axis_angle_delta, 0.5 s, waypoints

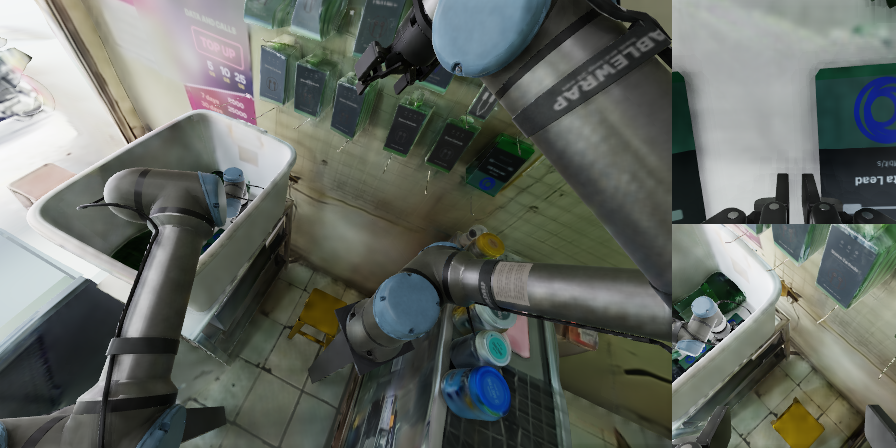R 370 -353 435, 48 3 -88, 2 -100 -2, 88. L 687 -62 -361, -1 0 -100, 69 -72 0, 12. Camera -59 -40 663, 49 -36 -80, -37 -91 19

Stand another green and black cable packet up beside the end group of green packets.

left position: 1.6 -1.6 -0.2; gripper: 2.0
